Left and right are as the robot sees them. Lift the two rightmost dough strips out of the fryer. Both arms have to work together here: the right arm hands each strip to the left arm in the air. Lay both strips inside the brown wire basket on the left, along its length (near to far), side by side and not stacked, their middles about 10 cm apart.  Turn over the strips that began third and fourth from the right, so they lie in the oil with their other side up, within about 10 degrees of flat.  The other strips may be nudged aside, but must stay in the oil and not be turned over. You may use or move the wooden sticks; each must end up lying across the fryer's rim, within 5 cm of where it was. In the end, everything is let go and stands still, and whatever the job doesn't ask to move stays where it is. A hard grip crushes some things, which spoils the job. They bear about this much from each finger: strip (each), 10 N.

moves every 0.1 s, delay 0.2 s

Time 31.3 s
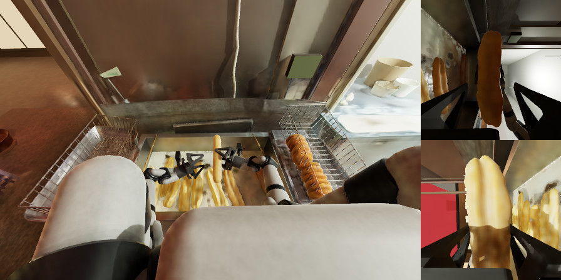C547 R501653369410501543500600499067e549607279 L488652358587500550500400500089e454609265

L505502503501504500500
L511503506501508499500
L516502505500506501500
L517499502
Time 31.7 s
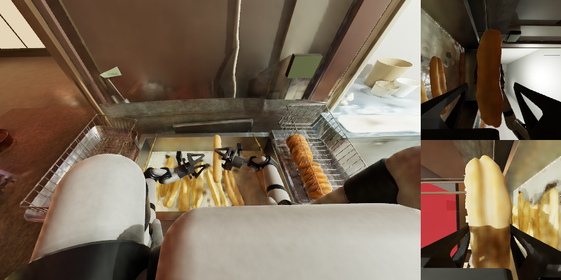C547 R501653369410501543500600499067e549607279 L490653358588498547498400500089e453608267

L520501497
L520503493
L516503494
L511501496
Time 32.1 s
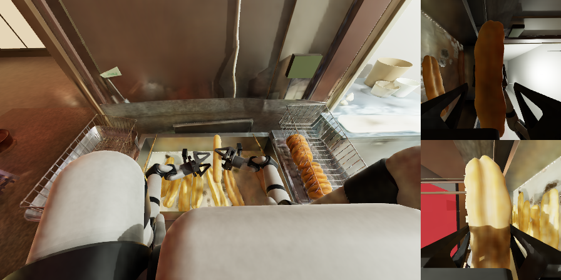C547 R501653369410501543500600499067e549607279 L496652359590500544500400499089e454607270

L509500497
L509501497
L510501497
L510501497
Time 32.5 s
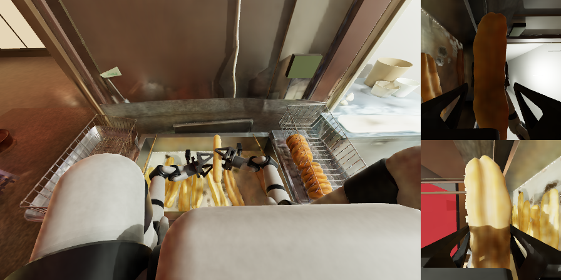C547 R501653369410501543500600499067e549607279 L499653359590500544500400499089e457609268

L510501497
L510501496
L506501497500500500495
L503501498500500500495
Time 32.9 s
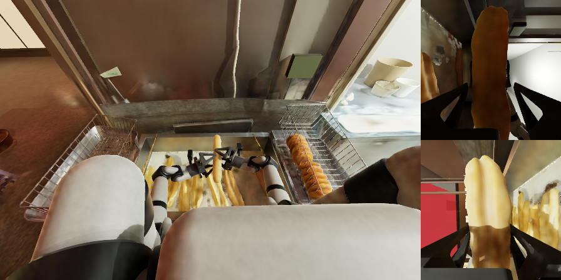C547 R501653369410501543500600499067e549607279 L503653358590500544500400500089e459609267

L502501498500500500495
L502501498500500500495
L502501499500500500495
L502501499500500500495
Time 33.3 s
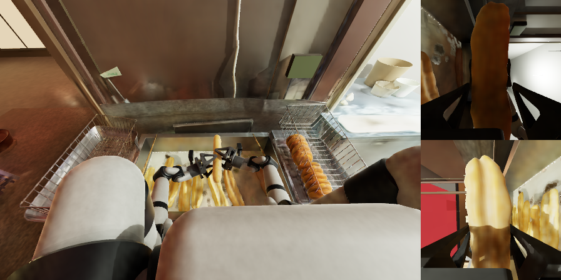C547 R501653369410501543500600499067e549607279 L503653358590500544500400500084e459610267

L502500499500500500495
L501501499500500500495
L501501500500500500495
L500500500500500500495
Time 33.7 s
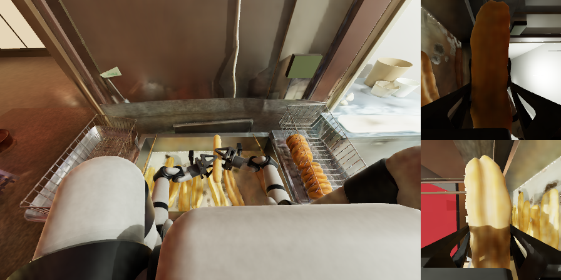C547 R501653369410501543500600499067e549607279 L504653358590500544500400500075e460610266

L500500500500500500495
L500500500500500500495
L500500500500500500495
L500500500500500500495
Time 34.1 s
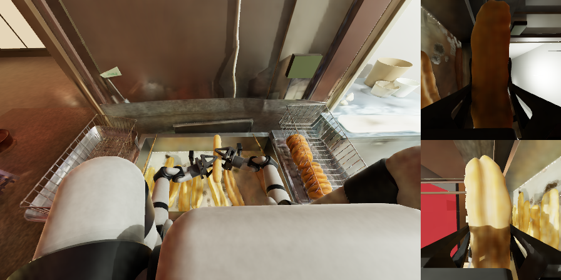C547 R501653369410500543500600499067e549607279 L504653358590500544500400500069e460610266

L500500500500500500495
L500500500500500500495
L500500500500500500509
hold
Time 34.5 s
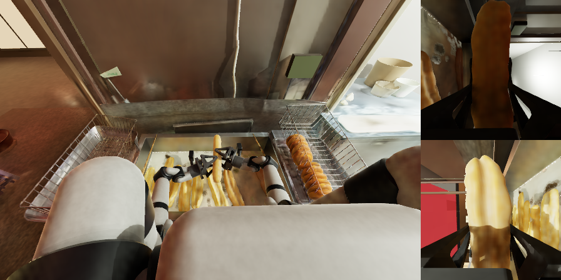C547 R501653369410500543500600499067e549607279 L504653358590500544500400500067e460610266

hold
hold
L500500500500500500514
L500500500500500500512
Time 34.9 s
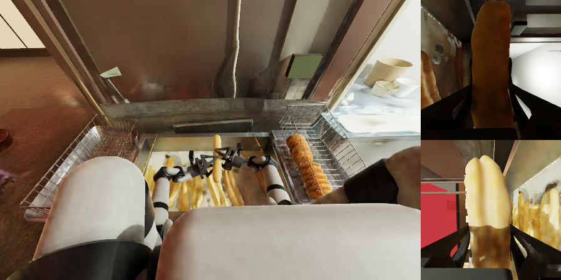C547 R501653369410500543500600499067e549607279 L504653358590500544500400500067e460610266

L500500500500500500507
hold
hold
hold
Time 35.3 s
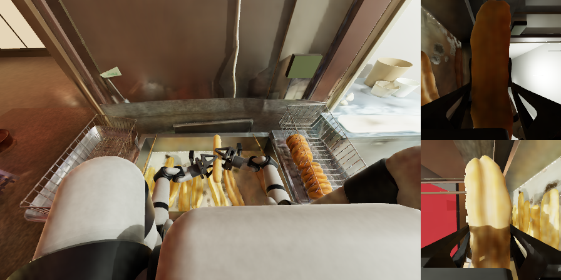C547 R501653369410500543500600499067e549607279 L504653358590500544500400500078e460610266

L502501500500498500500
L505501500500497500500
L508501500499496500500
L505500501499496500500
L502499502500497499495
L500500501500499499495
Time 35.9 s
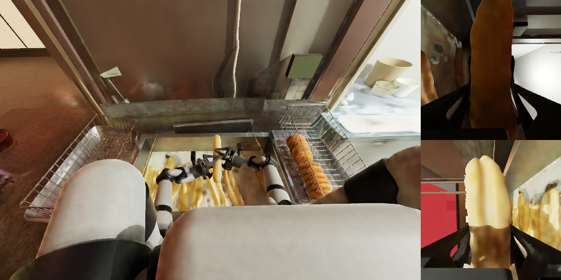C547 R501653369410500543500600499067e549607279 L507653357588500547500400500078e463611264

L498500501500499500495
L498500501500499500495
L498500501500499500495
L498500501500500500495
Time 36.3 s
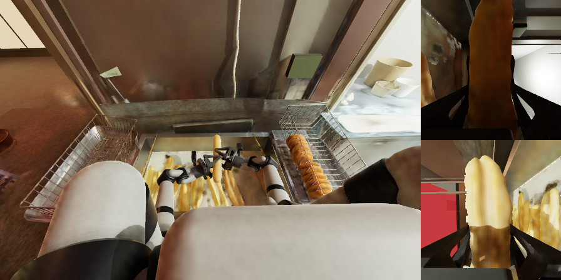C547 R501653369410500543500600499067e549607279 L507653357588500548500400500073e464612263

L499500501500500500495
L499500501500500500495
L499500501500500500495
L499500501500500500509
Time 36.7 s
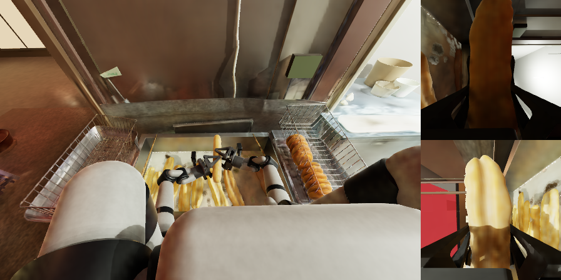C547 R501653369410500543500600499067e549607279 L507653357588500548500400500069e464612263

hold
hold
hold
R500500500500500500524
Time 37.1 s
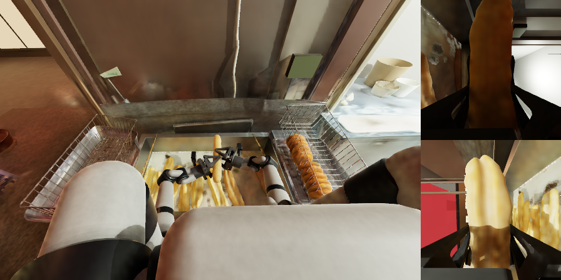C547 R501653369410501543500600499067e549607279 L507653357588500548500400500069e464612263

R500500500500499500524
R500500500500499500514
hold
hold
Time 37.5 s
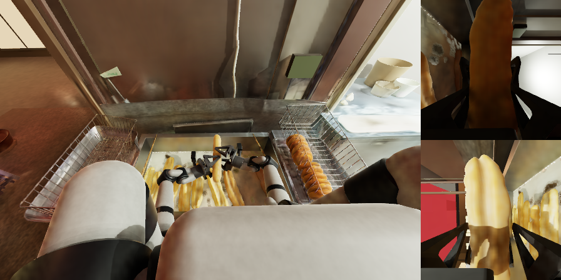C547 R501653369410501543500600499089e549607279 L507653358588500548500400500069e464612263

hold
hold
R512500494 L487499500
R524501488 L473498501
R526504489500501496500 L463492505501499506500
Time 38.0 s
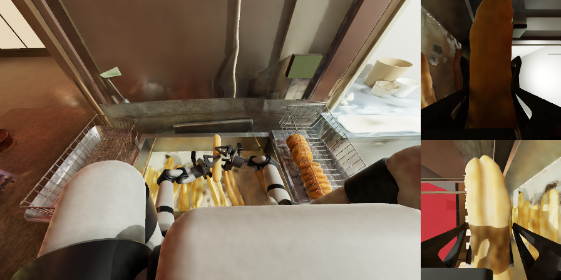C547 R502653369409501542500600499090e549607279 L507653358588500548500400500069e463612263

R518508490499501492500 L465487507501499512500
R513508493499501491500 L472483508501500512500
R512507495499501489500 L474485507500500511500
R512509495499501487500 L471485508500500513500
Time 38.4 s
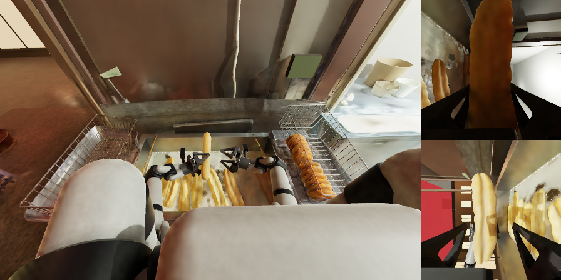C547 R509653366409506542507600500090e552609274 L493650360586509550511401499069e459611264

R511510495499501487500 L470482509501500512500
R510511494498500487500 L472481509502500512500e483493504
R510510495498500486500 L471483509501500513500e481493504
R508508496499500487500 L470484508501500513500
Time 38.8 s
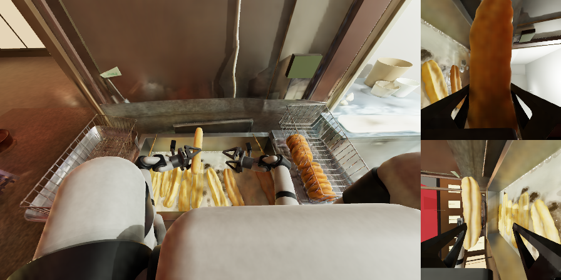C547 R514656365412522543524597500090e551611271 L481644363583524551528404500069e456609265

R507507496500500487500 L470482510501499513500
R508509494499500487500e502503490 L470482509501500513500
R509509494499501487500e503503491 L471483509501500512500e479488507
R510509494499501487500 L469484508501500513500e476487505
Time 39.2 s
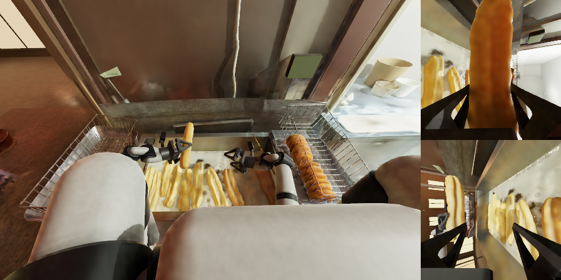C547 R517658364417536542540592501090e550612269 L470639366577537552543410500069e451607267

R511509494499500487500 L467484507501500514500
R509509495499500487500 L471485506501500513500
R512511494499500486500 L468485505501499514500
R512512493499500486500 L466487503501499515500
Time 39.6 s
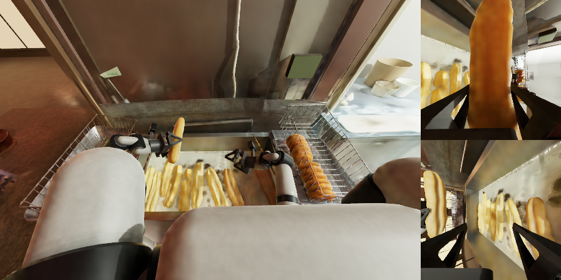C547 R520660363425550542555583500090e551612266 L458633370569549553558419500069e443602270

R512511493499500487500 L468489502500500514500e474483498
R512511493499501487500 L467489500500500514500e471480496
R513512493499501486500 L465489499500500514500
R513512493499500487500 L468493497500500513500
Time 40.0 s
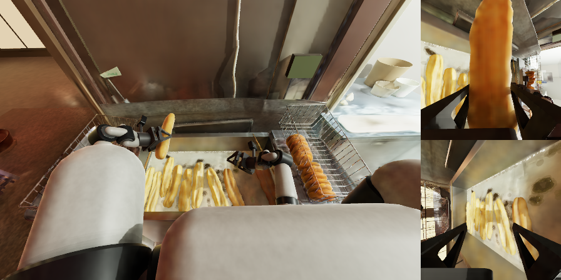C547 R525664361436565542571570500090e551613264 L444627371557562554574432500069e435596270

R516514492500500486500e508502491 L469492496500500513500
R518515492500501485500 L465491494500500514500
R517516490499501487500 L466492493500500514500e475478490
R517516490499501487496 L467494491500501514500e475477487
